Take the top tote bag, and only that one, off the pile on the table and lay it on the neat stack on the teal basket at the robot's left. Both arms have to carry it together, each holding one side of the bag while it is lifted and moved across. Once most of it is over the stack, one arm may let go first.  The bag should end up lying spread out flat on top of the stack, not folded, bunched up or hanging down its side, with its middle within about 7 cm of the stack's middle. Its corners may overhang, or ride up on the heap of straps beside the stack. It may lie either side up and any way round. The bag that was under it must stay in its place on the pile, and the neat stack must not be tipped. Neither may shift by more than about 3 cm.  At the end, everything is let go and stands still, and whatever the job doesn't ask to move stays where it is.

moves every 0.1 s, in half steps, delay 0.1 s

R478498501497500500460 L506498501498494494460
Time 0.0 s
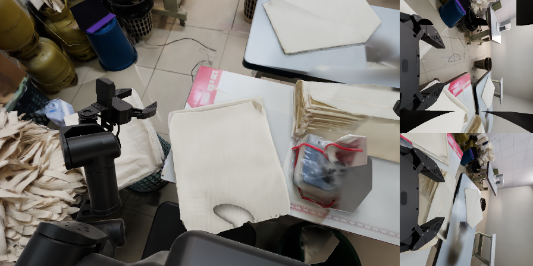C569 R649623323492557582600500509108e619620207 L450660349540557571587500450108e433656231

R458494501496500498460 L510498500497488490460
R435488504495498496460 L517494500496484485460
R425490504495498496460 L519494498497480482460e536504495
R434488505496496498460 L519492498499482486462e528502494
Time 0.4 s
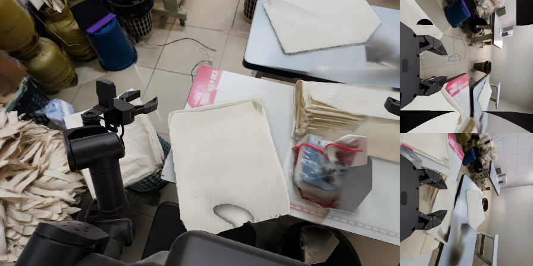C569 R639623323494561579600499509061e618620210 L452660350537555574592490461062e439656231

R434492505496496498466 L516496495498484487472
R431492504495498496479 L520498493495482484485
R437492500495498496492e538448484 L518496494496482485495
R441492494492502496500e538442487 L512496489496482488500
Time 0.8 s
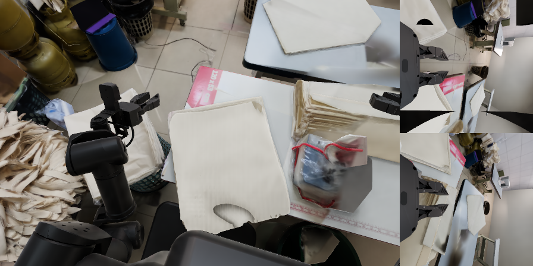C569 R627622324492563577599498511029e619618212 L456659349534554577594481472035e443657229

R427494492489502496500e528448501 L512500486495478486500
R430496493489500496500e518460511 L508500487496480488500
R428500494489500496500e508470521 L506504481494480489500
R432504496492498496500 L512506476492478489500
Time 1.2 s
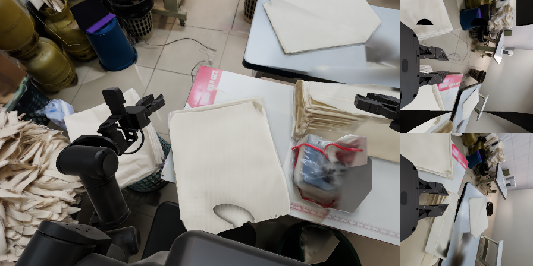C569 R615622322495568573599496510028e623610212 L460658346529553580594471485035e441657224

R443506498493498498500 L510508477492480489500
R438510497490498497500 L518514467488482491500
R434514495489500496500e517456502 L530514453483482490500
R442514493492498496500e520454497 L530512453484488492500
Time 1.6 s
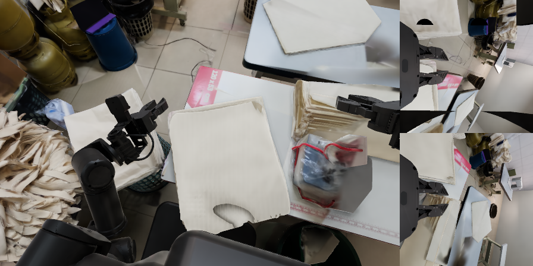C569 R601623322496572569599495511028e623607216 L463659340521557580593463502035e439657218

R449520488490498493500 L526512448483492498500e488496477
R442524489488500494500 L528516437477494500500e488496484
R440524490489498496500 L527514440478498501500
R442528486491498494500e497490520 L521512444478502504500
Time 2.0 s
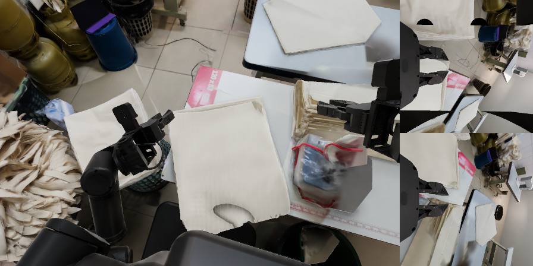C569 R590628319499578563599492511028e625601218 L468662329517568572592463514035e437656214

R441534484489498496500e494490519 L521514442476504505500e477498510
R448534484489498496500 L518512454479502506500e456496508
R454540482489498496500 L516516451478504507500
R453548478488498494500 L516516445476508508500
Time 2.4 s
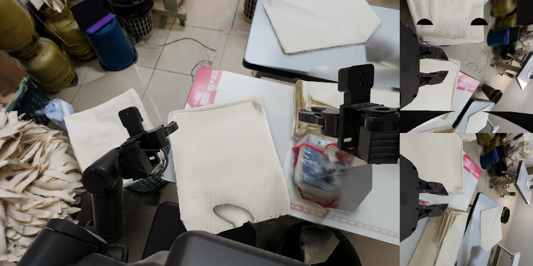C569 R579635316502582557599490512028e623601223 L472664317515580558593469520035e425652219

R459546478489498496500e495494514 L512516449479508508500e277404583
R463550478489498496500e499490508 L513522440476510511500e305368617
R475554474490500493500 L513522438474510512500
R476552475488498494500 L510516453478508511500
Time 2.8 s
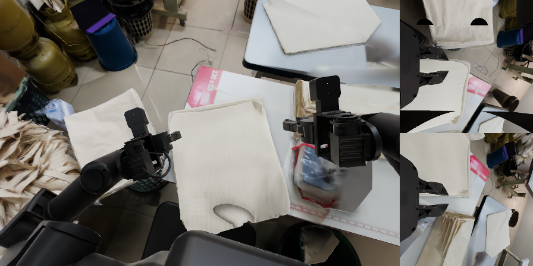C569 R573644312504586551598488513028e622601225 L473667308513588545595476520035e394636233

R480556473489498496500 L509512456480508510500e460404600
R484564472489500496500e500502500 L507512452478508511500
R487562472489500496500e503496500 L504510459481508512500
R496552475491500494500 L505508466483506510500e504444565
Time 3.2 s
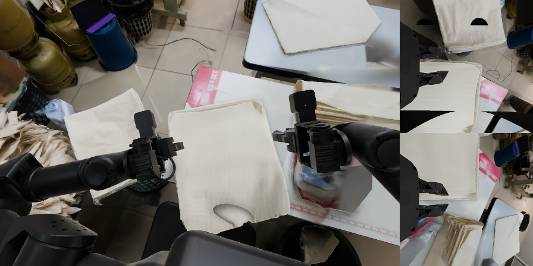C569 R569656307507590544598485514028e621603226 L475670298508595530597486519035e385617253

R500544480492500496500 L503506470484504509500
R497542480493500498500 L502504473489504508500
R498536484 L502504479490504507500
R496530485494500499500e504490499 L500504483491504504500
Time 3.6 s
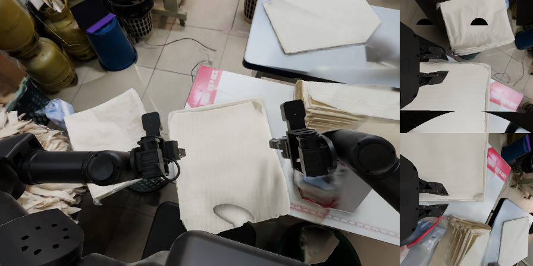C569 R569665303510591540598483514028e621604225 L476671291502598518598495517035e387608264

R500524487e506484501 L500504490494502505500
R505514494 L500504490495500504500
R505512494 L501502492495500504500
R500514493497500500500 L500502490
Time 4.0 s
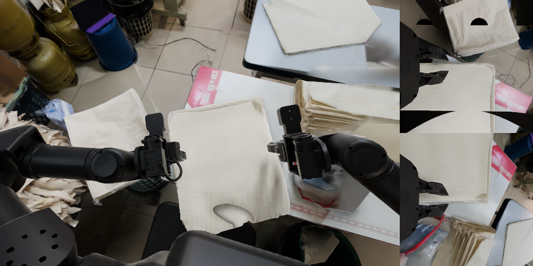C569 R569668301510592538598483515028e621603225 L476672290500599514599497516035e388606267

R501516492 L500502493497502502500
R500516493496500498500 L500504490494502502500
R500512493e502490503 L500502493
R499508496e504488502
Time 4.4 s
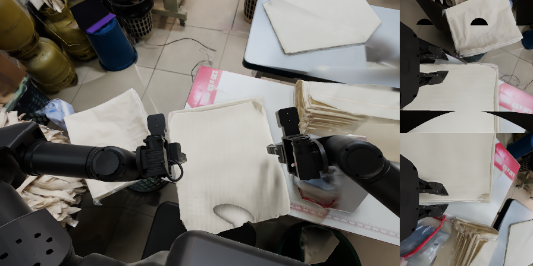C569 R569671300511593536597483515028e621604225 L476672288499599511599499515035e389604269

hold
hold
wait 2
R503504500 L499506498
R503510500 L498512497
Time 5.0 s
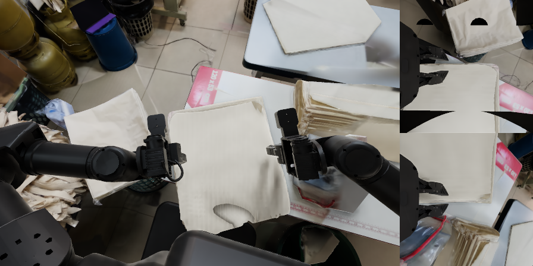C569 R569672300511593536597483515028e621602225 L476673287499599511599499515035e389604269

R504512499 L496514495
R505516496 L495514496e502490506
R508516497500498500500 L496514498e502488509
R505516496 L496512498
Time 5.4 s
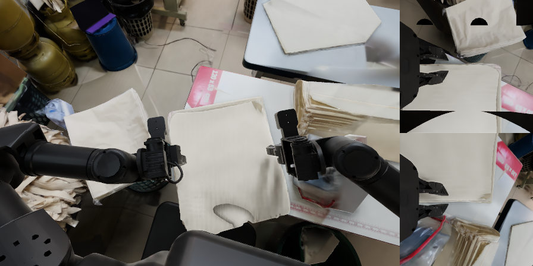C569 R570674300511592537597483516028e621603225 L476675287499599511599499515035e389604269

R505516496 L498512497
R502516496 L497512500
R505516496 L496514498
R503516498 L497514500
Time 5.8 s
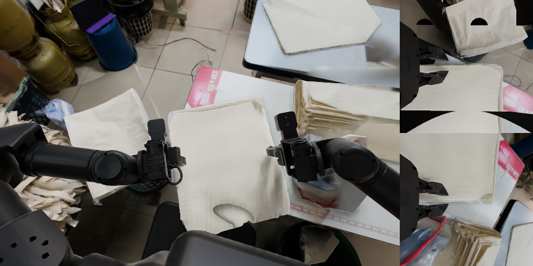C569 R571676300510592537597483516028e622603224 L475677286499599511599499515035e389603269

R503518498 L499516498e504496509
R500516497e501496502 L500514500e506494511
R499516496e501498502 L498512501
R502514499 L500514503
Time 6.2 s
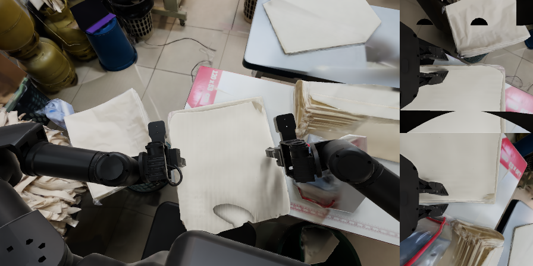C569 R571679300510592537597483516028e622604223 L475680286499599511599499515035e389603270

R502514499 L500514503
R500500500 L500500500
R500500500 L500500500
hold
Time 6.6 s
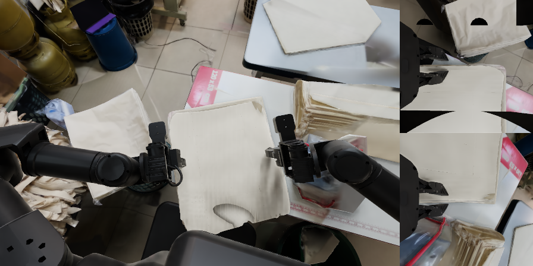C569 R571679300510592537597483516028e622604224 L475681286499599511599499515035e389603270

hold
hold
R500502500500500500471 L500502500500500500466
R500502500500500500471 L500502500500500500466
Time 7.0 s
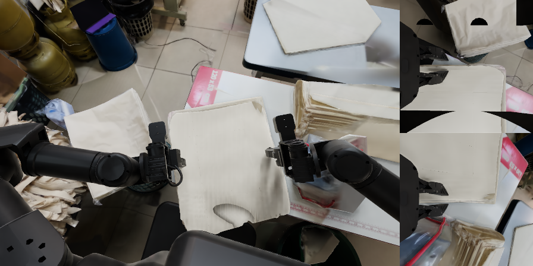C569 R571679300510592537597483516024e622604224 L475681286499599511599499515030e389603270

R504502499502500499480 L497502500498500501475
R502502499500500500491 L496504498498500501492
R502502499500500500491 L496502498498500501492
R502500499500500500491 L496502498500500500492
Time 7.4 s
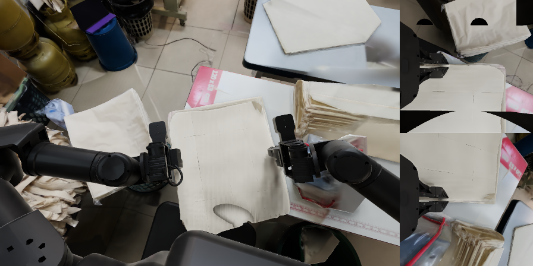C569 R571680300510592537597483516009e622604224 L475681286500599511599499515009e389603270

hold
hold
hold
hold
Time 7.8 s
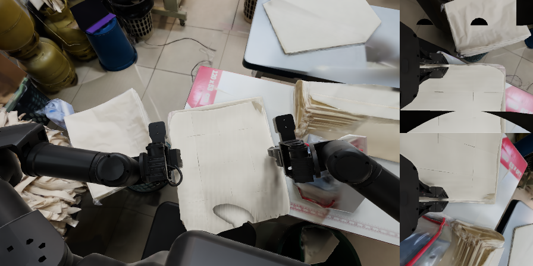C569 R571680300510592537597483516009e622604223 L475681286500599511599498515009e389603270

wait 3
R497486500 L499484498
R492472499500500503491 L499468498
R484446502499500506491 L500442503
R478426507500500507491 L502422509
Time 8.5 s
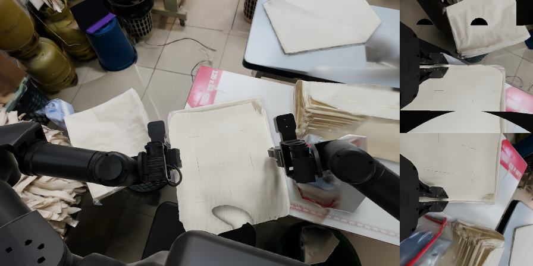C569 R570677299509593536597484516009e622602224 L474677285499600510599500515009e388601270

R464404515502498516491 L498400517
R453392518500498523491 L493388520
R440396530499498528491 L472394529506498498492
R429406538500498533491 L451406534506498498492
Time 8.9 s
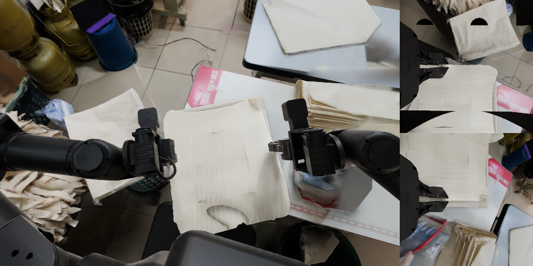C569 R561657300495594533599500517009e622597227 L470657286498600508599500516009e384592266

R425436536500498530491 L441438532506498498492
R428462534499498526491 L441466532506496498492
R424476529497496522491 L441480524
R453482520498498514491 L463484518
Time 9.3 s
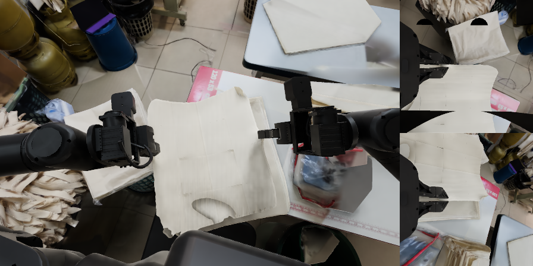C569 R548650305478593531597517518009e620595232 L459649290498600509599500517009e376584255

R449486518500498513491 L460490517
R434490522499498518491 L447496520503498498492
R421492524498498521491 L434496522
R450496517498500514491 L461496514
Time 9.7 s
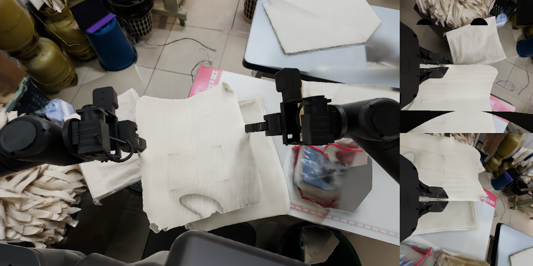C569 R537648309468590529594527519009e616597237 L449648293499600510598500518009e372582244

R449496516497498512491 L460498513
R434496519498498517491 L446502515502498499492
R421498522497496520491 L432504519e494468452
R448498514498498511491 L458502511e497468472
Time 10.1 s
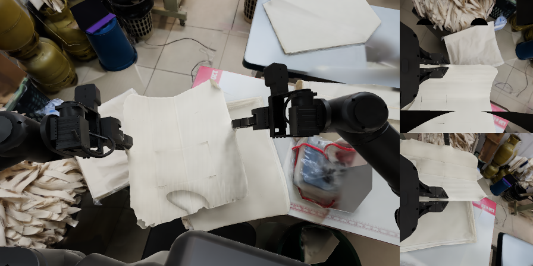C569 R524648313457586526590539520009e610600243 L437649296500599510598498520009e370579234

R448498514498498511491 L453504510501496502492
R431500514496498515491 L444510512
R422500516496498518491 L430512513
R447498510498498511491 L456508508
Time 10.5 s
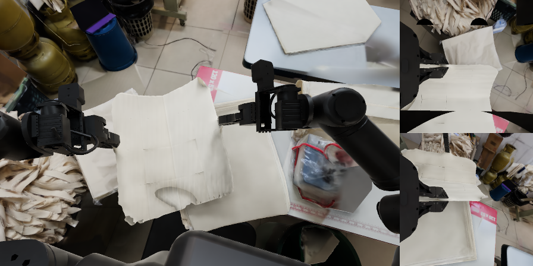C569 R513649316449583524586547520009e604603247 L426651298499599510598499521009e370574227

R449500508498498511491 L455510506e502476483
R431502512496498515491 L443516508500498500492e503472480
R418504511495498516491 L426516508
R448500507497498510491 L456508505
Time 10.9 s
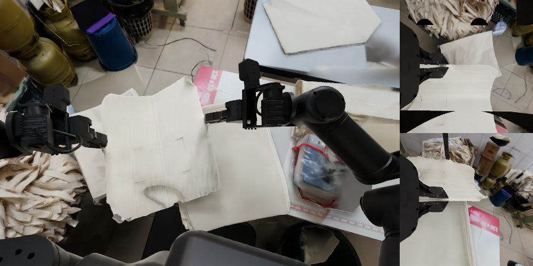C569 R501650318442578521581555520009e598605250 L414654299498599510598499522009e370571223

R448500504498498511491 L457512502502498499492
R433502508498498514491 L445520504502498499492
R420504507496498515491 L431522504
R448500504497498510491 L458512504
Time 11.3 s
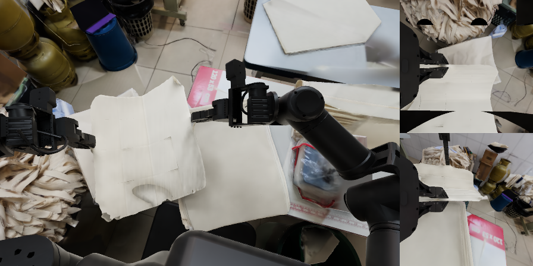C569 R492651319436575520577560520009e593608253 L405658299498599510597499523009e370570221

R450504503497498510491 L458516504500498500492e502490496
R435506506497498512491 L448524504503498500492e502490496
R421510502496498515491 L431526502
R448504501497500510491 L457516500
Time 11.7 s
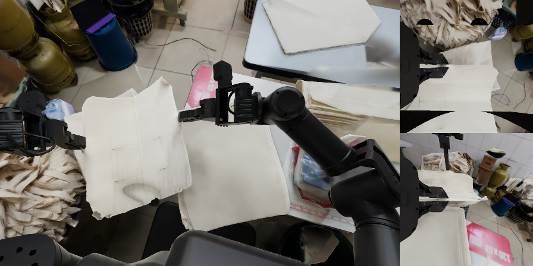C569 R479653320430569517571567520009e585610255 L393663300498599511597500524009e370569220

R453514500496500508491 L461520502
R440520503498498511491 L452532503502498499492
R427528500497496512491 L442540499
R453516500496498508491 L466524501
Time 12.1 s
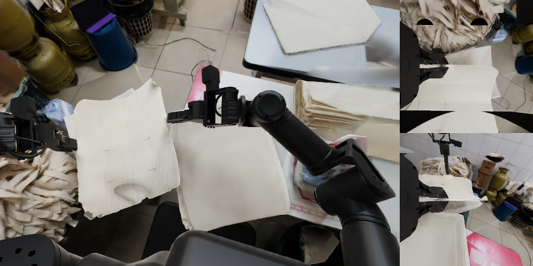C569 R470657321426565516567571519009e579613256 L384668299498599511597500525009e370570219

R458524501498500507491 L471528502
R450536503499500508491 L464540505502500499492
R442546496497498510491e460504507 L456548498e499504518
R462526499498498507491e476494508 L474530502e499498516
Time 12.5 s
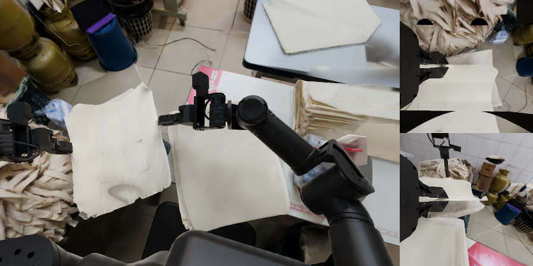C569 R461664321422561514563575518009e572615257 L376675299498599511597499526009e370572221

R476528501500498503491 L482528499498498501492
R474526502 L485530504
R473530498498500504491 L487530500
R476522498 L488524501
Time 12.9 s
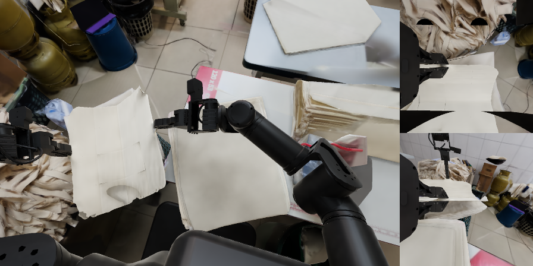C569 R456672321421559513561577518009e567615258 L372683299497599510596500527009e370573223

R484512499 L494514502
R486508501 L497510502
R486508501e494490505 L498510504
R487508500501500504491e495490506 L498512504
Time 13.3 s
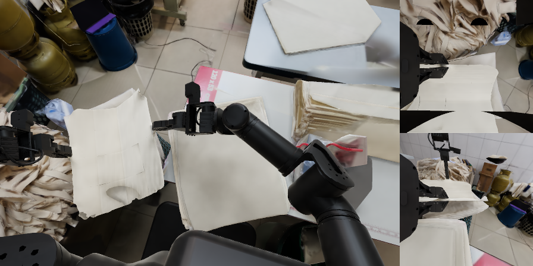C569 R454676321420559513560578517009e565616258 L370685299497599510596500527009e370573225

R491506502 L500510503
R494508502 L500510503
R490506503 L500510503
R487504500 L500508503
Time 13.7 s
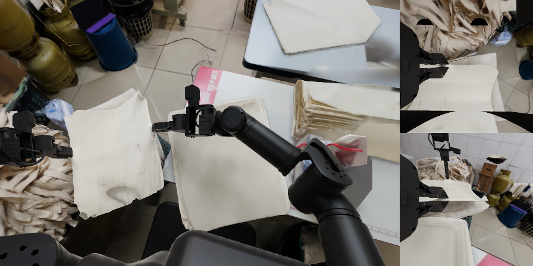C569 R453678321420558513560578517009e564615258 L369687298497599510596500527009e370574225

R490500500 L500504503
R491496502e496490505 L502502503
R491492502e498490507 L504500505
R494492502 L504500505
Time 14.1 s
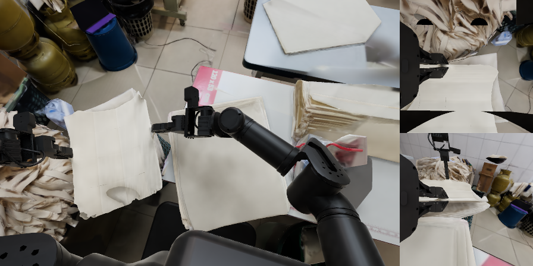C569 R453679321420558513560578517009e563615258 L369688298497599510596500527009e370574226

R494490502 L504498505
R494490502 L502498503
R494492502 L502498503
R494494502 L502498503
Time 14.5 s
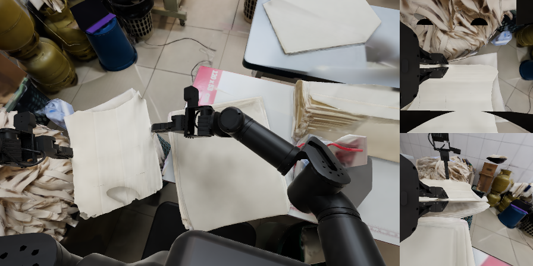C569 R452679321420558513559578518009e563615259 L369688298497599510596500527009e370574226

R496496501 L502498503
hold
hold
hold
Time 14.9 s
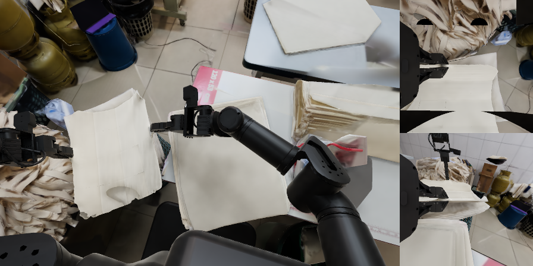C569 R452678321419558513559579518009e563614259 L369688299497599510596500527009e370574226

hold
R502500499500500500521
R500500500500500500521
R502500499500500500518
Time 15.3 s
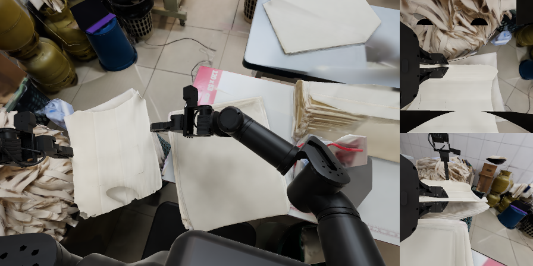C569 R452678321419558513559579518017e563614259 L369688299497599510596500527009e370574226

R502500499500500500507
hold
hold
hold
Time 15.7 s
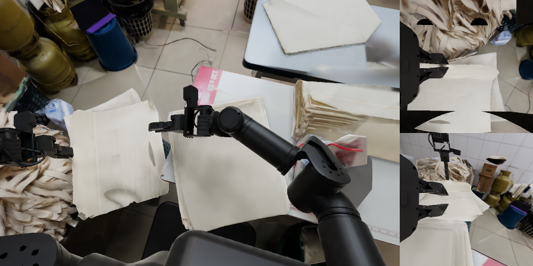C569 R452678321419558513559579518028e563614259 L369688299497599510596500527009e370574226

hold
R513488498 L484506509500496500492
R526474495 L469514518500492500492
R542458496500500497500 L452526523500490500492
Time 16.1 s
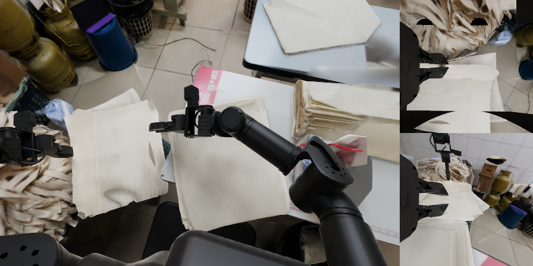C569 R454677320419558513559579518028e566614259 L368689300498599511596499528009e370575227

R549446496502502496500 L445536524500488500492
R542450499502502496500 L447534520498488501492
R542452496502502493500 L452540516498490501492
R541452494504502492500 L458546514498492501492
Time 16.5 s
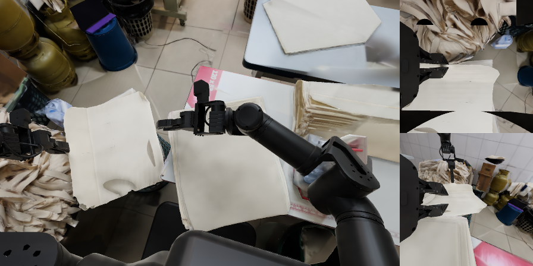C569 R463668319422561514563576517028e576613257 L359695306498599511594498535009e370579235

R539452498505504494500 L460544510498494501492
R523470498504502495500 L474526505
R519476498504502495500 L478524501
R519478498502502493500 L482528503500496503492
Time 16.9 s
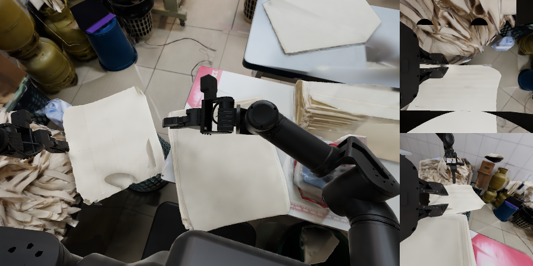C569 R469661318426565517567573517028e583610256 L354702309498599510593498537009e371583241

R517476500501502494500 L483528500
R514478499502502496500 L486520498
R511486502 L488514497
R508488501503500498500 L490512497
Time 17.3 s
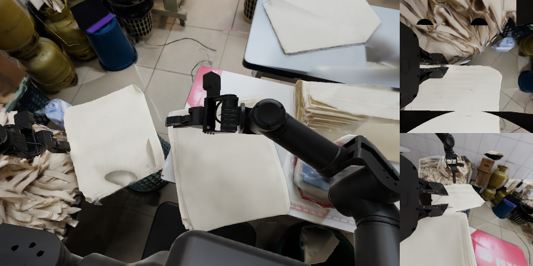C569 R473658318428567518570570516028e586609256 L352706310497599510592499538009e372586245

R508488501502502496500 L490514497
R508486501 L490514497
R510488500500502497500e510484503 L490514497
R510488500502502496500e510482503 L490514497
